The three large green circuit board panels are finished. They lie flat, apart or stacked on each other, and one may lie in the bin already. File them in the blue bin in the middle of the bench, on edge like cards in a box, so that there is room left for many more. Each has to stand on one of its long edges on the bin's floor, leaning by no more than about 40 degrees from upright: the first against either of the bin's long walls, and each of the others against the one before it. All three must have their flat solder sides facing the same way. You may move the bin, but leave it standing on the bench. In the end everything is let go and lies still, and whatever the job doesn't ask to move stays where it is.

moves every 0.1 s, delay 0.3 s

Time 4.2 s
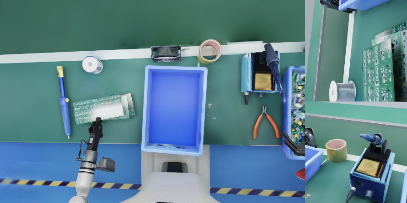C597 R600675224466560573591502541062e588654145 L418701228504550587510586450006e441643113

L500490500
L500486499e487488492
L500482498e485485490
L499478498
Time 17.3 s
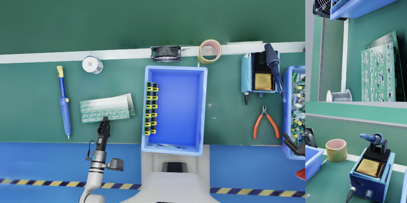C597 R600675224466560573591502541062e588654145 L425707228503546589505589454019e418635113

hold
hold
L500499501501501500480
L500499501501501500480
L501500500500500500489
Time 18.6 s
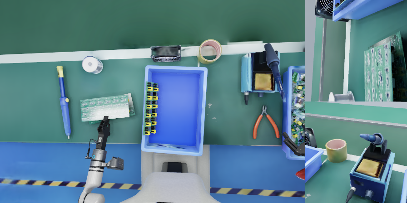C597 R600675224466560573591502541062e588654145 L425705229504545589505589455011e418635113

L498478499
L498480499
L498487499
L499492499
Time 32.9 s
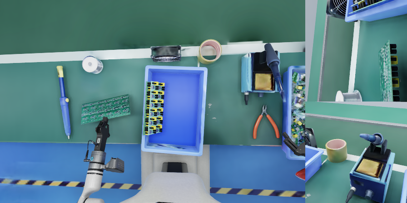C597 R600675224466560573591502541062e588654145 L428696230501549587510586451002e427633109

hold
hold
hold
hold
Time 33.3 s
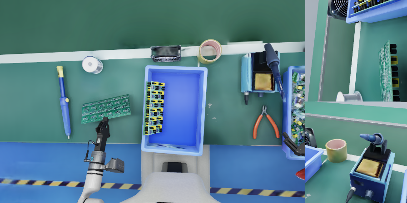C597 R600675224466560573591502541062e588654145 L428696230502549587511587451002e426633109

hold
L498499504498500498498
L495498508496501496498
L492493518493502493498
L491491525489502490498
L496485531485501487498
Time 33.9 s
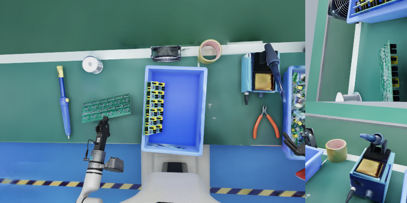C597 R600675224466560573591502541062e588654145 L428695231504550586513586450002e424634111

L500483531482501486498
L511478528482499488499
L517477523482496489499
L526474519483494491499
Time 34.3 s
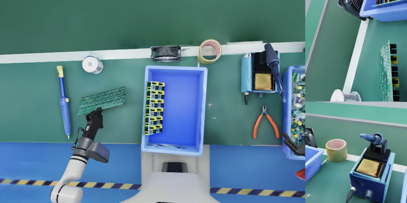C597 R600675224466560573591502541062e588654145 L423691242513563576529571436002e407639126

L528473515482491493499
L534471512483490494499
L537470510484489495499
L543471504484488495499
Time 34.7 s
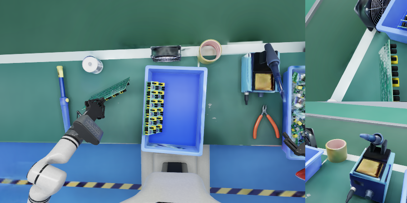C597 R600675224466560573591502541062e588654145 L432682250520579558548544424002e390637161

L546471501485486495499
L549473497486485496499e546471564
L551476492486485496499
L554480487486484497499
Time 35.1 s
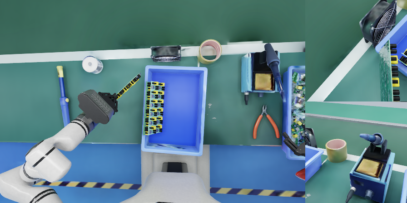C597 R600675224466560573591502541062e588654145 L448671253519589540568518429002e395625197

L554483484487482497499
L551495481489482498499e544475522
L547506480490482499499e539480515
L538520483494482500499
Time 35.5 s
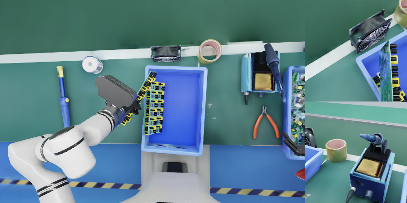C597 R600675224466560573591502541062e588654145 L472661249517596524588497452002e417614219

L531534484496483501499
L518546486497486502499
L510550490500489502499e512525496
L501545493500492502499e503523495
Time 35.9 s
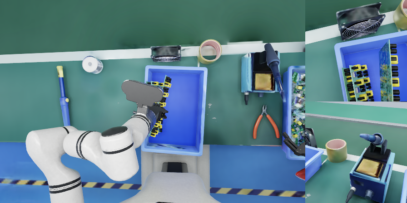C597 R600675224466560573591502541062e588654145 L488669242511598518598493480002e431612224

L499537497500496501499
L497526500
L497517499
L498509501
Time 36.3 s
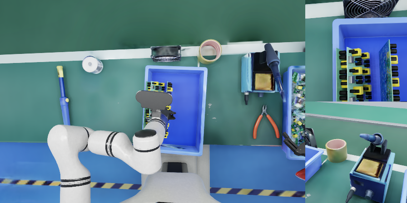C597 R600675224466560573591502541062e588654145 L490686239507598519599495491002e436620223

L498505500
L499502500
L498501500
L498501500
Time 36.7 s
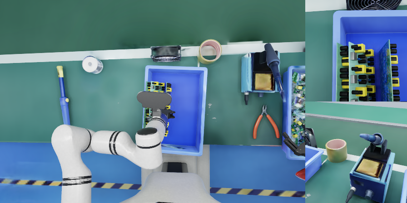C597 R600675224466560573591502541062e588654145 L490692239506598519600495492002e435624222

L498501500
L498501500
L498500500
L498500500
L498501500
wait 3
L498500500500499501514
L498500500500499501514
L500500500500500500511
hold
hold
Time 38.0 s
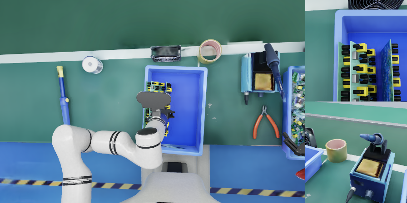C597 R600675224466560573591502541062e588654145 L489692239506598519600495493008e435624222

hold
hold
L499501501500500502500
L497500501501500504500
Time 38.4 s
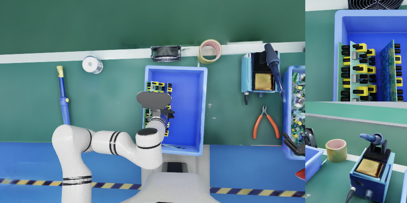C597 R600675224466560573591502541062e588654145 L490692239506598519600495493014e435624222

L491500501501501508500
L487500502501501511500
L485500502501500512500
L485501501501500511500
L489499500501500507500
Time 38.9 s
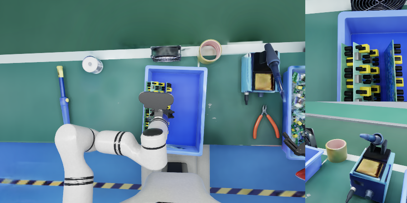C597 R600675224466560573591502541062e588654145 L487692240497598520600505492014e439622223

L492496500500501504500
L492489500e498485504
L493484500e495480505
L486477501501500500516
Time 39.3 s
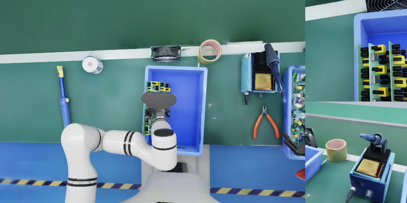C597 R600675224466560573591502541062e588654145 L482692240486597521598516493015e442620224

L478473500501500500516
L463471499501499500529
L453471497500499500521e454472496
L452474498500499501522e453468492
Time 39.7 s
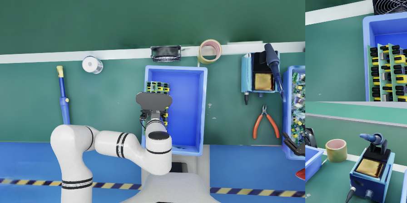C597 R600675224466560573591502541062e588654145 L477684239485597521598517492025e438614225

L458476499501499500513
L471483499501499499508
L480489499
L492495499e490485495
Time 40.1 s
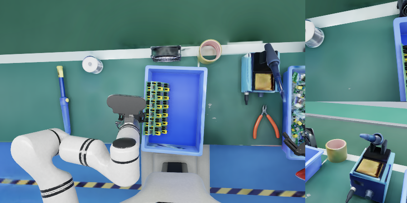C597 R600675224466560573591502541062e588654145 L458672237485597521598517491059e422604222

L497498500e496487498
L501498501
L502499501
L503499500
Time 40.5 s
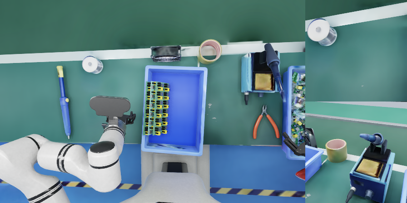C597 R600675224466560573591502541062e588654145 L452670237484596521598518493061e415600220

L503499500
hold
hold
hold
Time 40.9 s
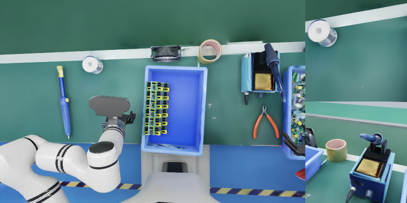C597 R600675224466560573591502541062e588654145 L452670237484596521598518492061e414599219

hold
hold
hold
hold
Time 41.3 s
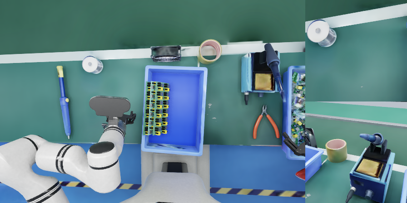C597 R600675224466560573591502541062e588654145 L453670237485596521598517492061e415599219

hold
hold
hold
hold
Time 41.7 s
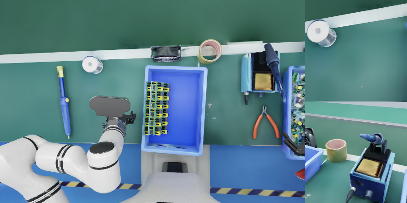C597 R600675224466560573591502541062e588654145 L453670237485596521598517492061e415599220

hold
hold
hold
hold
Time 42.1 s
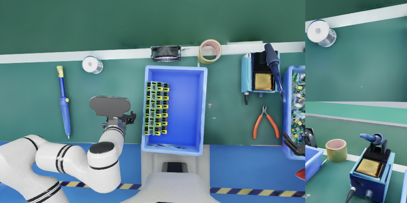C597 R600675224466560573591502541062e588654145 L453670237485596521598517492061e415599220

done
